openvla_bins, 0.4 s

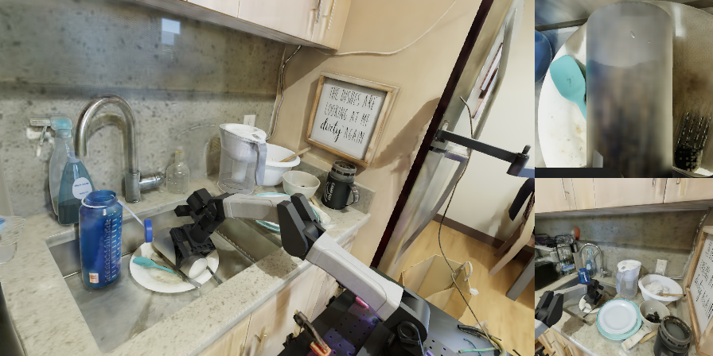R -248 272 841, -64 68 36, 54 6 84, 74. Camera 502, 17 -90 -40

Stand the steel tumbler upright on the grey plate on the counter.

127 128 128 128 128 128 116
